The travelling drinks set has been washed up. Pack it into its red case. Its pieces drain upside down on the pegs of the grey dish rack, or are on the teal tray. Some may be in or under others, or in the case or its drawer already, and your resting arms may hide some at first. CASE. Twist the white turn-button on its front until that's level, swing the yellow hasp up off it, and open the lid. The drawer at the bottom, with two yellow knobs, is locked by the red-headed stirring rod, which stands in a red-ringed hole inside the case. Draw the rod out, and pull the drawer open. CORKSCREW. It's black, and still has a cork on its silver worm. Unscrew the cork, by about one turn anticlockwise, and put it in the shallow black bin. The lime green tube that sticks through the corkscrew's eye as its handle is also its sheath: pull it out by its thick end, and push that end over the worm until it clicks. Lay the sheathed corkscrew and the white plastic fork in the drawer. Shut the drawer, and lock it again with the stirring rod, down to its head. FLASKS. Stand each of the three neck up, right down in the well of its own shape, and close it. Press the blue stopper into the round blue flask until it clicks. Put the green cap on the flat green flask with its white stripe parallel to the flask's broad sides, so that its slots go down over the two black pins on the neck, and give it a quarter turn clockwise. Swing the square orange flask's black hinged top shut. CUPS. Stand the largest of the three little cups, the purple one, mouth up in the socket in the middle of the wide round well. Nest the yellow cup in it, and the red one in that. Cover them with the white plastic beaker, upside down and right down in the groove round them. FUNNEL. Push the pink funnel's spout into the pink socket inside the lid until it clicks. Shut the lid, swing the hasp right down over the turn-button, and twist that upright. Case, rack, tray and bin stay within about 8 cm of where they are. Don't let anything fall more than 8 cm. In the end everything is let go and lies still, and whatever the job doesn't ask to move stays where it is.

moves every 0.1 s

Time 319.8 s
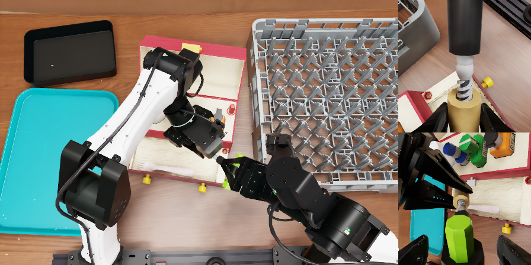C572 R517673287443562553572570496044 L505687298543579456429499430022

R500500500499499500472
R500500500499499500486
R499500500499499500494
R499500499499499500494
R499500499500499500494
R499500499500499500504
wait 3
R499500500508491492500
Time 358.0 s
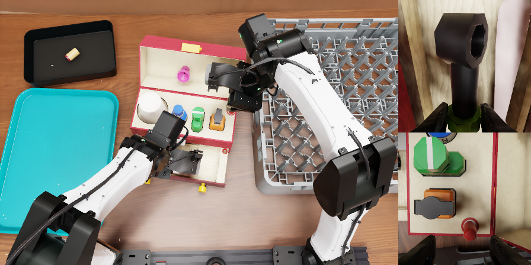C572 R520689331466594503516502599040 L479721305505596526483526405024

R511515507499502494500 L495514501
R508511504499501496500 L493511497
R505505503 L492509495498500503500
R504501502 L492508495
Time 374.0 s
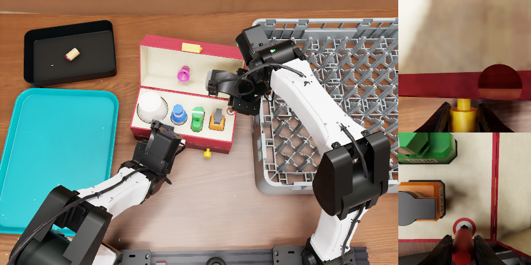C572 R521698332470595505518500598015 L469726314488581558595527482021

R503509490 L500498498
R504510490 L500498498
R504510490 L500498498
R504510489 L500498498
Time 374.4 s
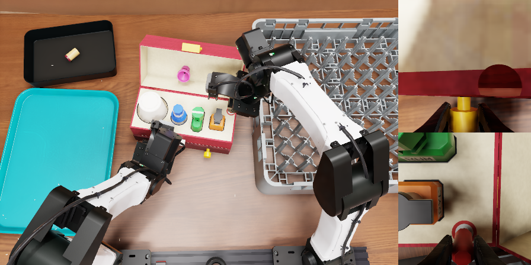C572 R521701332470595506518500598015 L469726314488581558595527482021

R504511490 L499498498
R503511491 L499498498
R503512492 L499498498
R503513493 L499498499
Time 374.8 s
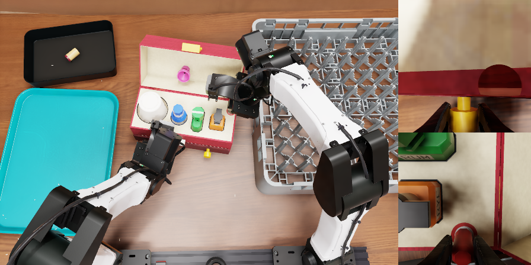C572 R521702332470595506518499598015 L469726314488581558595527482021

R503513493497500499500 L499498499
R503513493497500499500 L499498498
R503512493497500499500 L499498499
R502512493497500499500 L499498499
R502512492497500499500 L499498499
R503512493497500499500 L499498499
R503512493497500498500 L499498499
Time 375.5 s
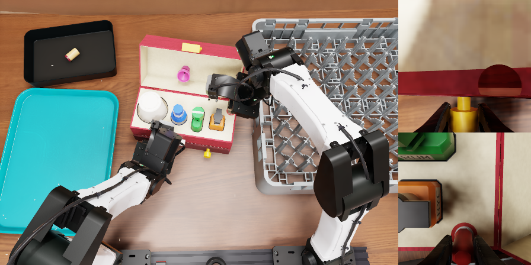C572 R521702332470595506518499598015 L469726314488581558595527482021

R503512493497500498500 L499498498
R503512493497500498500 L499498499
R501508499496500498500 L499498499500499500524
R499503505496500498500 L499498499500499500524
R498503506497500498518 L501500499500500499514
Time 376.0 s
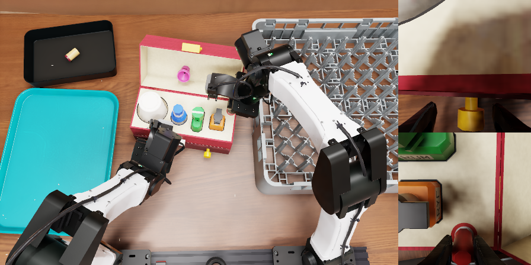C572 R521702332471595504518501598018 L469723314487579560595528484043

R498503505499500499518 L502505497
R500502503499500499511 L502506497497501499500
R500500503 L502506497
R499501503 L503505497
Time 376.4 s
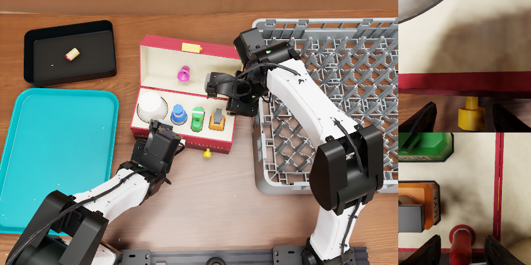C572 R521702332471596503518502598032 L469724314487579560595528484044

R499501502 L503505498
R500501501 L507487493500500498500
L510468489502499498500
R503486501 L514453491506499497500
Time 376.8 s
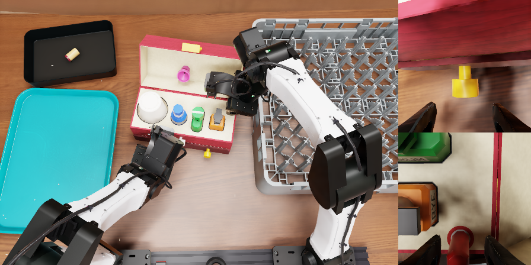C572 R521702333471596502518503598032 L469722308486583554593529479044

R506472501 L516444500510497495500
R508462504 L509451495512498492522
R510460506504499501500 L502459485513499489522
R523465500505509501500 L502451483516502484511
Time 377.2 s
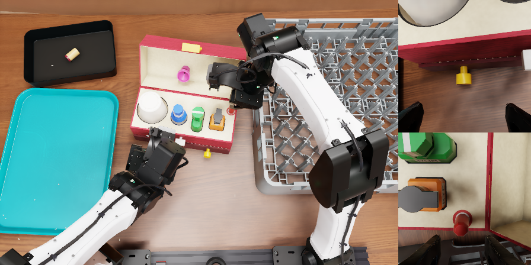C572 R523692333472596502518503598032 L472707303494578563595523481065

R534468492505519501500 L504446482516504481500
R551465480506533501500 L514438507512502483500
R561459475509543502500 L522436529507500487500
R567463468509550503500 L529436547504499490500
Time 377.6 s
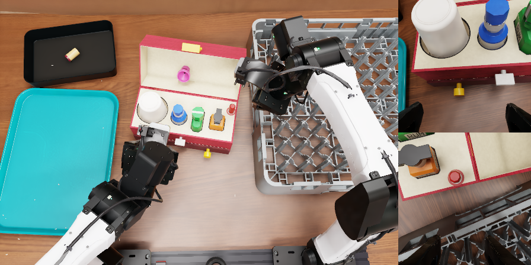C572 R538681327474595517546496589032 L476689306506570571597511480065

R568472463508554504500 L529436553504498490500
R565485458508556506500 L528443555503498491500
R563493455509557507500 L528447558503498492500
R560501452509558509500 L528455563503498493500
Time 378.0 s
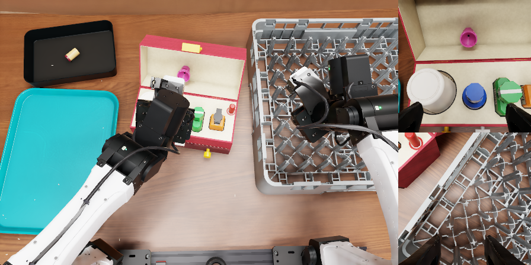C572 R559675314485590540586492551032 L486674324510569572598506482065

R557507452511558511500 L528461565503497494500
R545511460510549511500 L524472561503498495500
R534514467509541510500 L520480556503499496500
R520512482505526507500 L512491544503499497500
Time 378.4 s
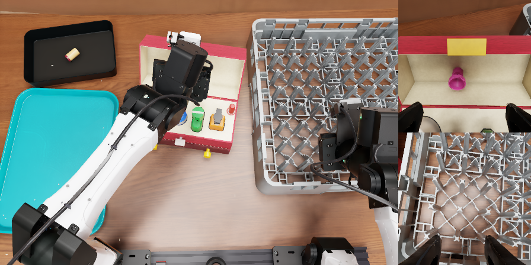C572 R571676301499584555600498506032 L494668343510568572599503483065

R511510490502516504500 L508498536504500498500
R507507497500509502500 L504497523504500498500
R505507497500506501500 L502492515504501498500
R504506497501505500500 L501486510504500498500
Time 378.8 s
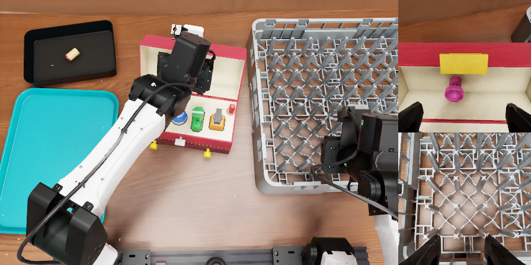C572 R572677300501583555600500498032 L495672348510569572599502483065

R504506497500504500500 L501485509504500498500
R504504497 L500485509504500498500
R502502499 L500486509504500498500
L500490507503500499500
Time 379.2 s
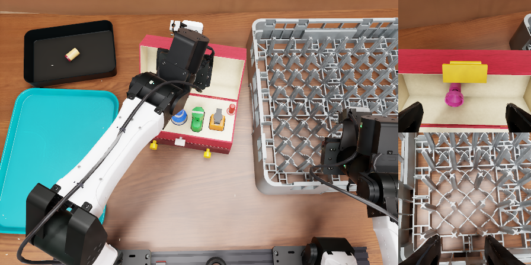C572 R573678300502584555600500495032 L495669349511567573599501484065

L501494504
L501498502
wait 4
L500501503
L500502506
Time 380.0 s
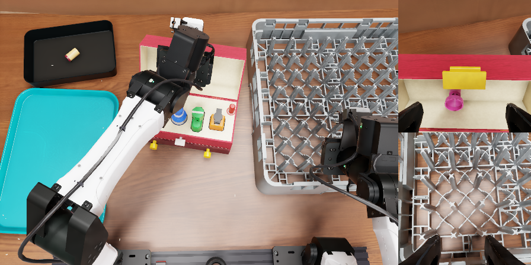C572 R573678300503583555600500495032 L496668351512566574599501483065

L500503506
L500503506
L501503506
L501501506
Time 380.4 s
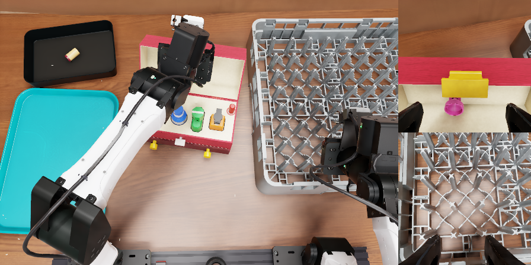C572 R573678300503583555600500495032 L496669353511566574599501483065

L500503506
L500504506
L500503505
L501504505
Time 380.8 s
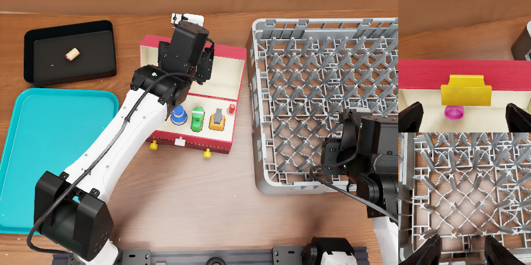C572 R573678300503583555600500495032 L496671355511566574599501484065

L501504505
L501504505
L500505505
L501505505
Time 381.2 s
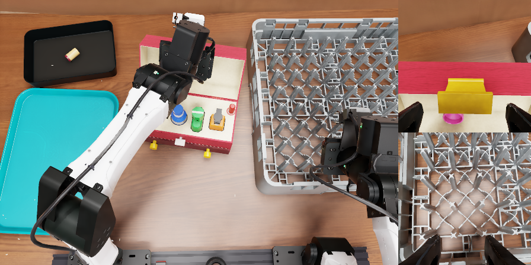C572 R573678300503583555600500495032 L496672356512566574599501483065

L500503505
L500504505
L500504506
L501504505
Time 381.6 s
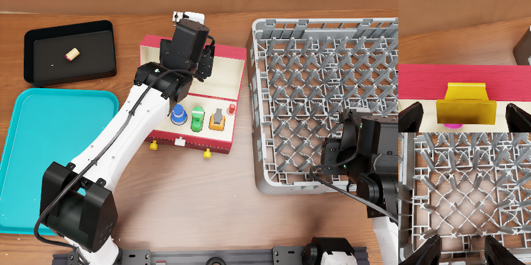C572 R573678300503583555600500495032 L496674358511566574599501484065

L501503503
hold
hold
hold
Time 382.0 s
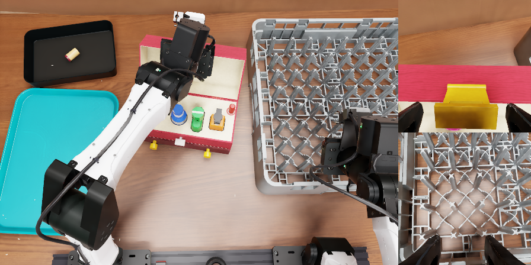C572 R573678300503583555600500495032 L497674359511566574599502484065

L500499500500500500473
L500500500500500500473
L499500500500500500486
hold
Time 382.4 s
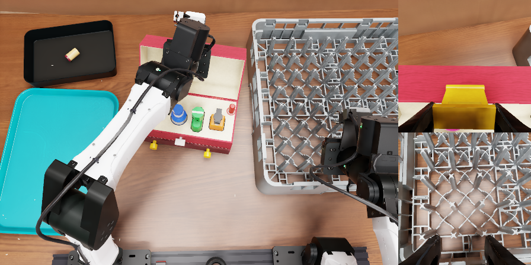C572 R573678300503583555600500495032 L497674359512566574599501483042

hold
hold
L499500500500500500506
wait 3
L498495482
L496489465
L493487451501499500500
L490486442502498500500
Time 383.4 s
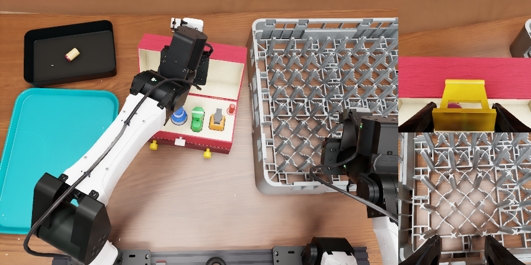C572 R573678300503583555600500495032 L496671352513565575599500483043

L489493441503498500500
L489500443503498500500
L489509445503498500500
L489515446502498501500
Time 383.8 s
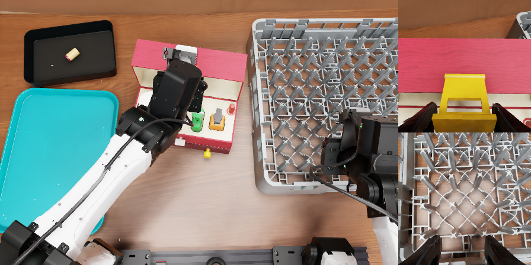C572 R573678300503583555600500495032 L493669336514560579598500483043

L489523447502498501500
L489530449501498501500
L489538453501498501500
L490544455500498501500
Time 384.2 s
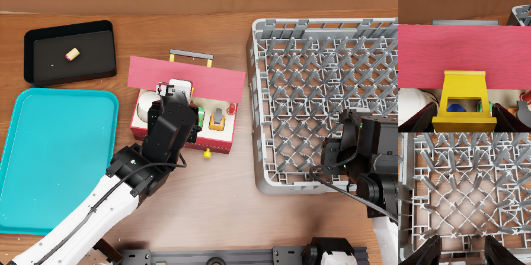C572 R573678300503583555600500495032 L491674322515553583599499483043

L490551459500498502500
L490555462499498502500
L491559463498498503500
L491563463496498503500
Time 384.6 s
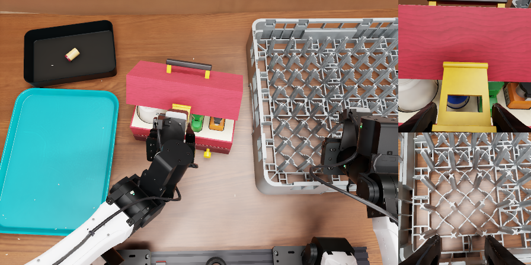C572 R573678300503583555600500495032 L489684313515547587599498484043

L490565466494499505500
L490567469492499506500
L490564475492500507500
L490559480492501507500
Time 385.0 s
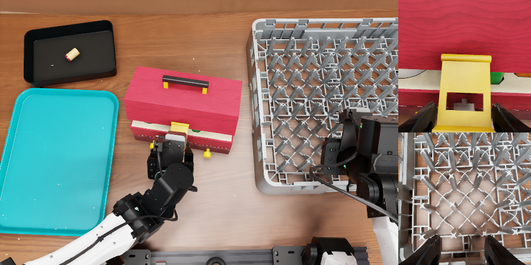C572 R573678300503583555600500495032 L488698307514548586599499484043

L490552484493501507500
L491544487494501506500
L496531492498500503500
L499524496500500502500
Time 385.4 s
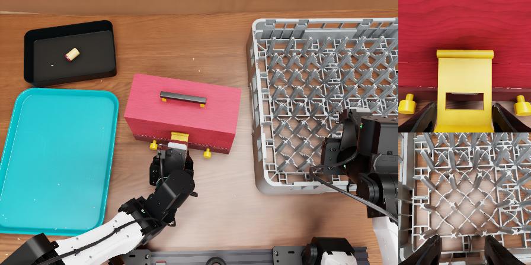C572 R573678300503583555600500495032 L488708305514551585599500484043

L498516497
L497513494
L497510493498501502500
L497510492498501502500
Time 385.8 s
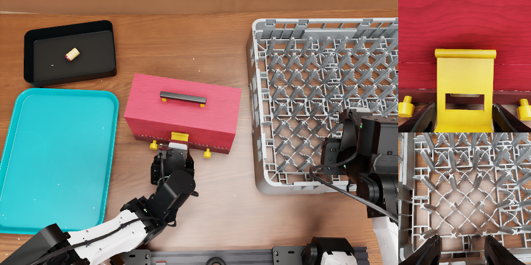C572 R573678300503583555600500495032 L488709306513549586599501484043

L497510492498501502500
L497510492497501502500
L496510493497500502500
L497509493498500502500
L497509493498500502500
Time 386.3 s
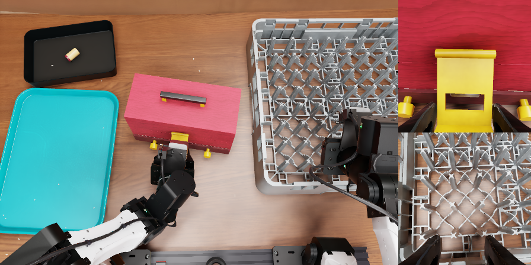C572 R573678300503583555600500495032 L488709306513549586599501484043

L496514498497500501500
L497518502497500501500
L502515510497500500500
L507510516497501499500
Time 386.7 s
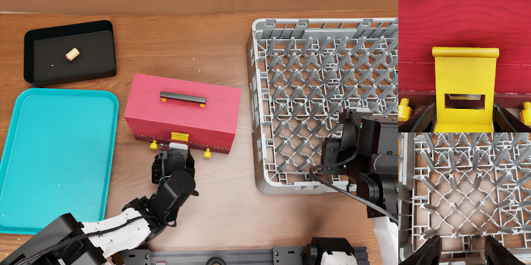C572 R573678300503583555600500495032 L488712308513548587599501485043

L505511514496502500500
L503512511496502502500
L503509508497501501500
L502506505
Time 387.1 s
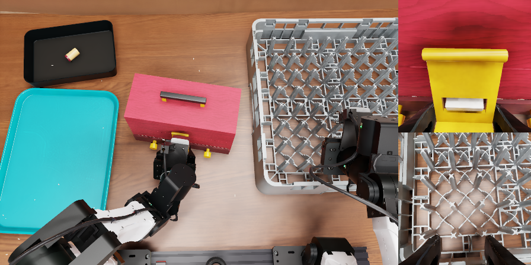C572 R573678300503583555600500495032 L489714311512549586599501485043

L502505503
L502504502
L502504502
L502504502
L502504502
L501504502
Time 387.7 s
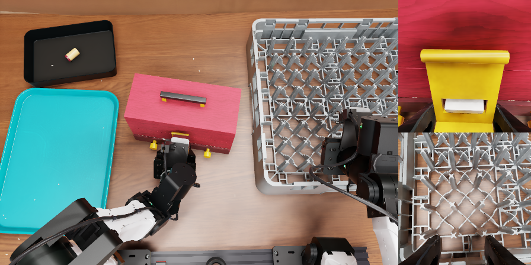C572 R573678300503583555600500495032 L489714311512549586599501485043

L501504501498502501519
L502504501498502501519
L502500502500501500512
L501494504
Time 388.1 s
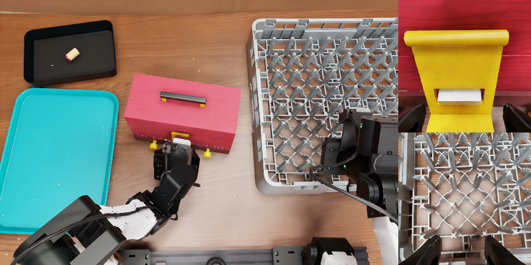C572 R573678300503583555600500495032 L489717310514553584598502482061

L500494504
L500494504
L500494503
L501494503
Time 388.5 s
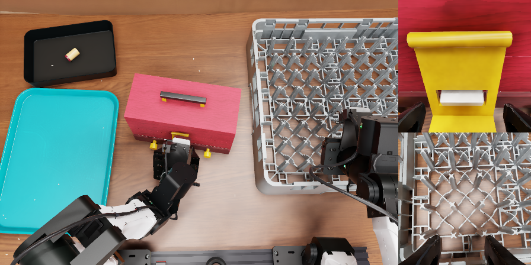C572 R573678300503583555600500495032 L489717310513553584598502483061

L498491492
L495487481
L492487478501498498500
L490492478499497498500
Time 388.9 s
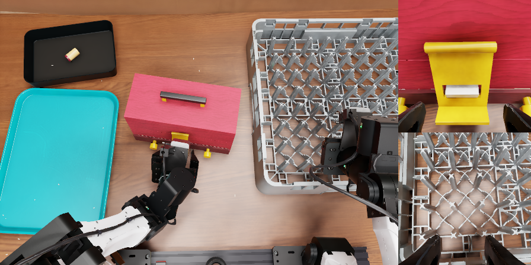C572 R573678300503583555600500495032 L488712307514551585598502482061

L491498485500503510500
L493499489503510521500
L495499492505519534500
L495499493506524544500
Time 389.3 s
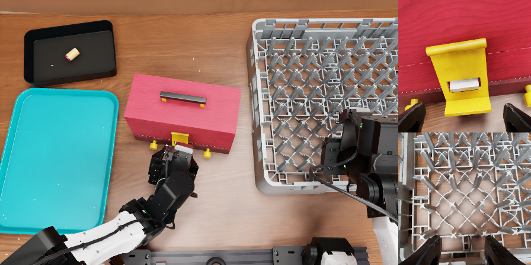C572 R573678300503583555600500495032 L487710305514551585596515476061

L498496494507528549500
L500493496508529551500
L502489498509530551500
L505485500510530551500
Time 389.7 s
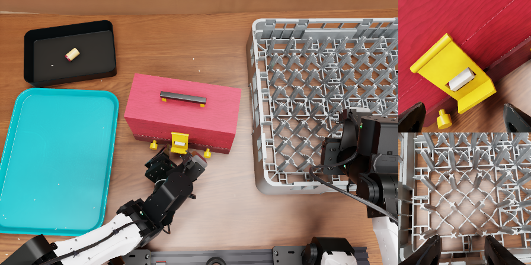C572 R573678300503583555600500495032 L486709304513552584562562452061

L505484500511531551500
L505485499511531551500
L504492498508527546464
L503497498505523541464
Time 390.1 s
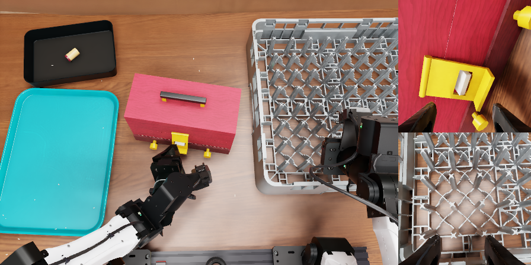C572 R573678300503583555600500495032 L486707303513552585511584447035

L504497499504515527482
L504496500503509515500
L504496500502505507500
L504496500501503503500
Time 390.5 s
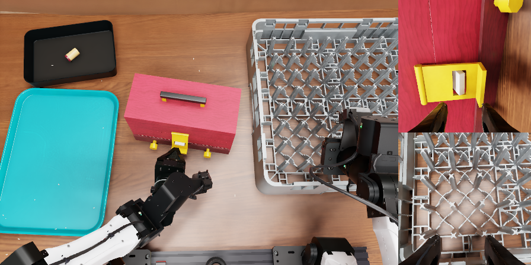C572 R573678300503583555600500495032 L486707303512552584491585448026

L504496500
L504496500
L504496500
L503498500
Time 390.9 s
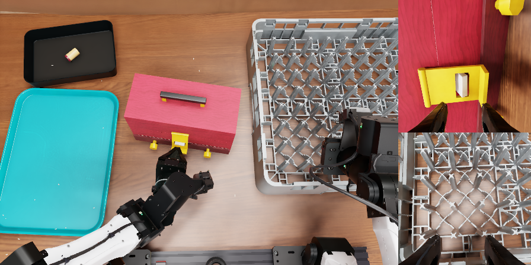C572 R573678300503583555600500495032 L487707303513552584489585449026

L501498500
hold
hold
hold
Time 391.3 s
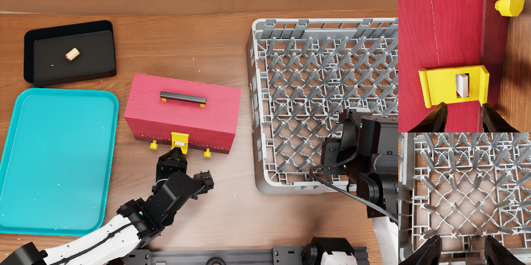C572 R573678300503583555600500495032 L487707303513552584489585449026

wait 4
L501503502500499500500
L501505503499498501500
L501508505499498501500
L501508505499498501500
L499507506499497500500
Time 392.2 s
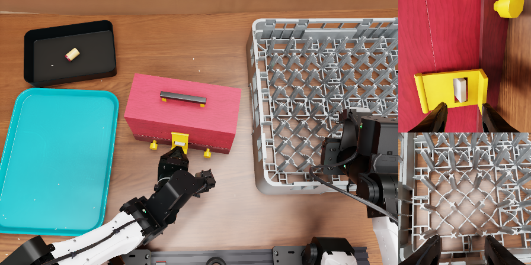C572 R573678300503583555600500495032 L488708304512553584488585448026

L497505508499496500500
L497504509500496499500
L496504509500496499500
L496506508
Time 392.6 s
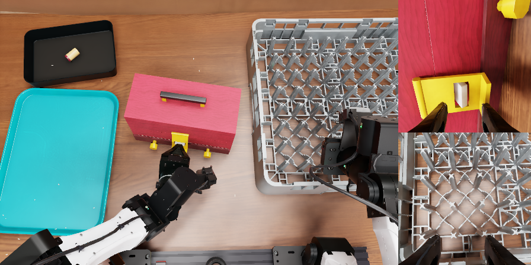C572 R573678300503583555600500495032 L488709306510553584489585448026

L498507508
L499507508499499499500
L499508508
L500508508
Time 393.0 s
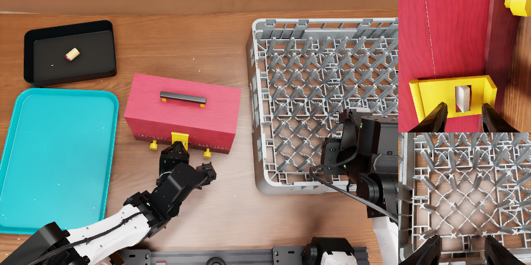C572 R573678300503583555600500495032 L487709308509552585491585448026

L501509506
L501509506
L501509507
L501509507
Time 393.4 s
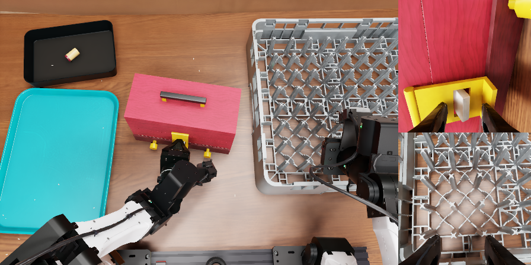C572 R573678300503583555600500495032 L488711310509552585492585448026

L501506507499502500500
L502502507500502500500
L503500506
L503501505
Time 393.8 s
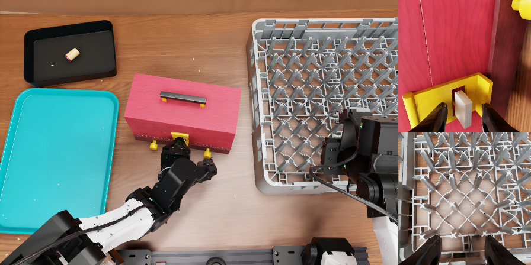C572 R573678300503583555600500495032 L488711311509552585491585448026

L502501504
L502501504
L502501504
L502501504
L500500500
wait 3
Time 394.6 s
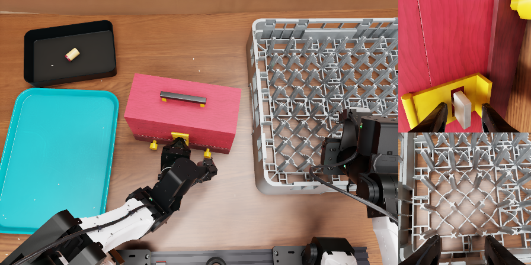C572 R573678300503583555600500495032 L488711311509552585491585448026

L500500500500500500482
L500500500500500500482
L500500500500500500492
hold
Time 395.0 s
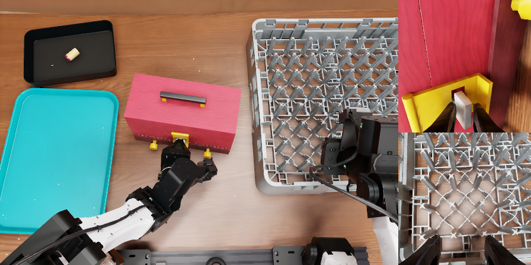C572 R573678300503583555600500495032 L488711311510552585491585448012

hold
hold
L500500500500500500504
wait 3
L500500500499494490500
L501499501498489480500
L501499501497482468500
L501499501496478461500
